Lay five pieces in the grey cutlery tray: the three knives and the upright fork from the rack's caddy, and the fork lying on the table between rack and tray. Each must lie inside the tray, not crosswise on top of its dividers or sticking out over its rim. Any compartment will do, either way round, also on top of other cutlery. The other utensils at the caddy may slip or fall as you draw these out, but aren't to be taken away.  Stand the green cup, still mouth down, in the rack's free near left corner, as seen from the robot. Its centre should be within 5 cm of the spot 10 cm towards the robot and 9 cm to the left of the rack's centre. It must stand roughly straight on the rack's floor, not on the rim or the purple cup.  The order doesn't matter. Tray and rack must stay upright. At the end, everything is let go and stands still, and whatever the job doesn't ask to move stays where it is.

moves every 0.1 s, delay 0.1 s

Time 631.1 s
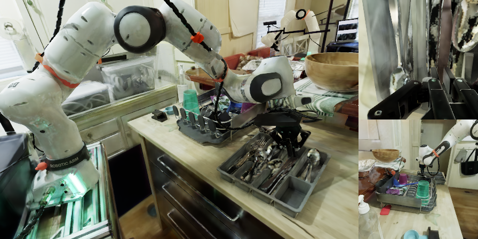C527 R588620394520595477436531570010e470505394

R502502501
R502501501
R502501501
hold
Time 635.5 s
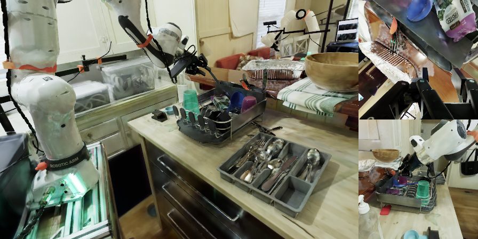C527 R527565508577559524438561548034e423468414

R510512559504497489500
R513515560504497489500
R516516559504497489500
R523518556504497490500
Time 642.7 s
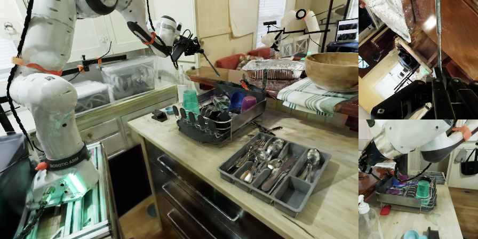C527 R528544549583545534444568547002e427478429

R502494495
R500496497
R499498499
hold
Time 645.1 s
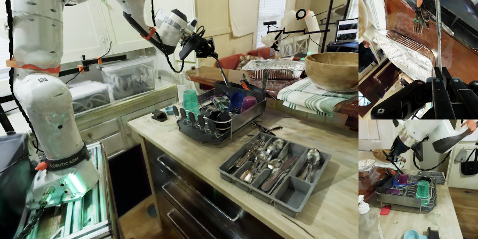C527 R543548509577562516440561552002e427469413

R512502456500501507497
R512502457500502507497
R513501457500502506497
R513501457500502506497
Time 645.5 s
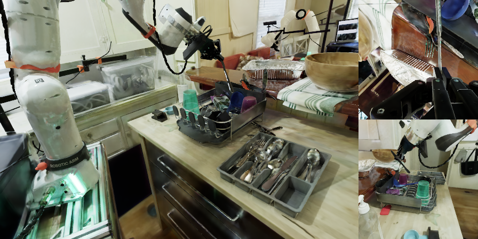C527 R547549495573568510438558553002e426467408

R513501458500502506497
R513501458500502506497
R514501458501502506497
R514500458501502506497
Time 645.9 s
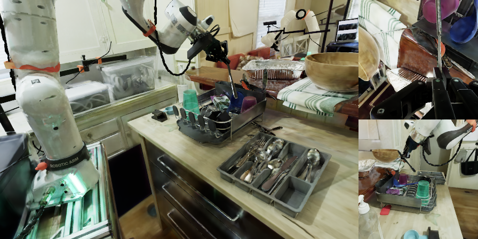C527 R551551481568573505437555555002e426465404

R515500458500502505497
R516499458500502505497
R516499459500502505497
R516499458500502505497
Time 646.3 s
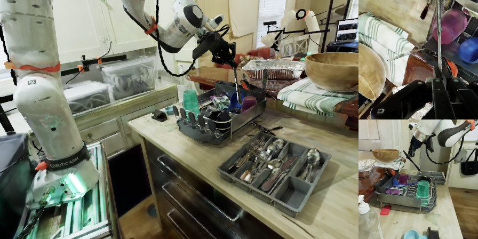C527 R555553467562578502435551556002e427464401

R516499457499503505497
R516499457499503505497
R516500456499504506497
R516500456498504506497
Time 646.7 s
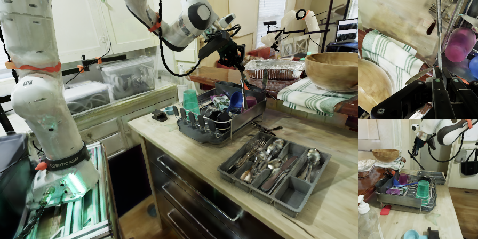C527 R560554453557582499434547558002e427464398

R517500456498504506497
R518501456498504505497
R520502457498505505497
R521503457498505505497
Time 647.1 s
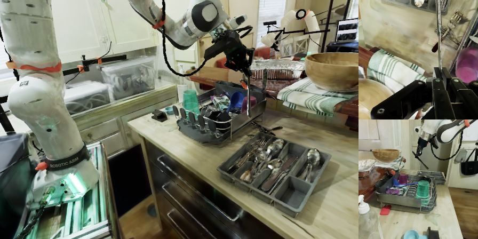C527 R562557439551586494433543560002e429464396

R522505458498505505497
R524509458498505505497
R525512459498505506497
R525516459498505506497
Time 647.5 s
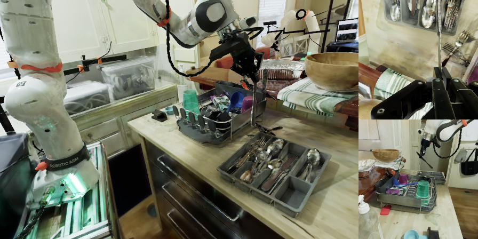C527 R564560425544589490433540562002e431465394

R525518460498505506497
R525519460498505505497
R524522461498505505497
R523524461498505505497
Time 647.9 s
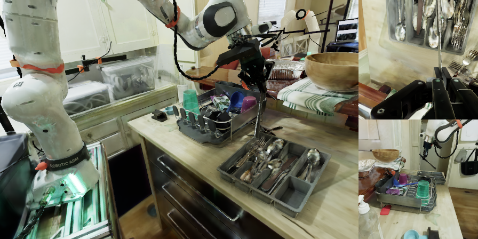C527 R567566413537592486433537565002e435467392

R522526462498505505497
R521527462498505505497
R521528462498505505497
R521528463498505505497
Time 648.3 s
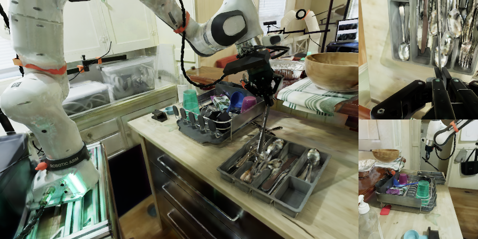C527 R568575401530594482434534567002e440470391

R521530464498504505497
R520533465498504505497
R520533468498504504497
R519538476498503503497
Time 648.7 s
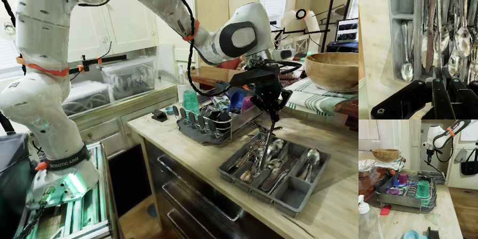C527 R569585391523595479434531569002e446474390

R518542484499503501497
R517537491
R524538497
R532539499500501497497
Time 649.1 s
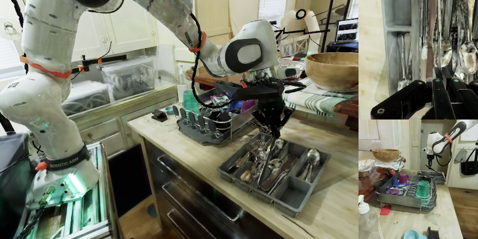C527 R568597388518596478433529569002e452480390

R536537500500502496497
R538538500500502496497
R538536499500502495497
R536534499500502495497
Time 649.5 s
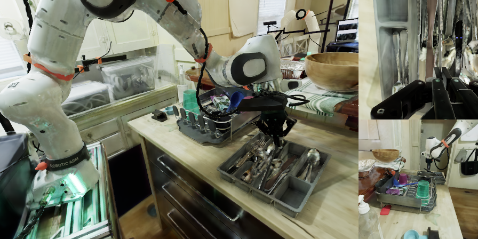C527 R573606389518596478433528568002e458486391

R534531498501503495497
R529523497501503495497
R527520496501503495497
R525517496501503495497
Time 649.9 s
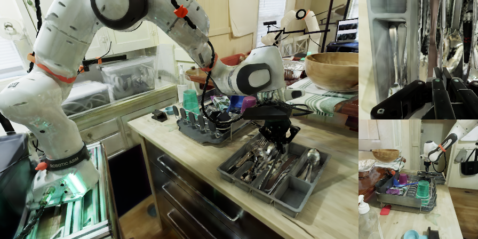C527 R576612389518596477432529568002e462491392

R524516496501503495497
R523513496501503495497
R522513496501503495497
R522513496501503495497
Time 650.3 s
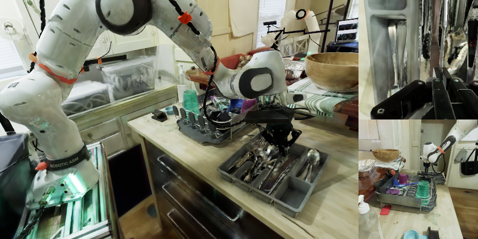C527 R578615389518596477432529568002e464494392

R522514496501503495497
R522514496501503495497
R521512496501503495497
R520510496501503495497
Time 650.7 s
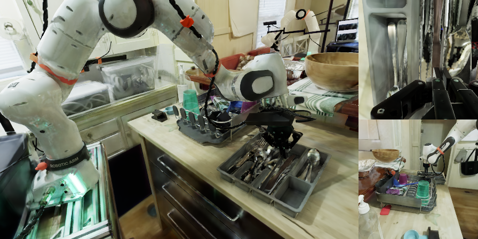C527 R579617389518596477433529568002e465496392

R519508497502503495497
R518507497502503495497
R515506497501502496497
R510505498
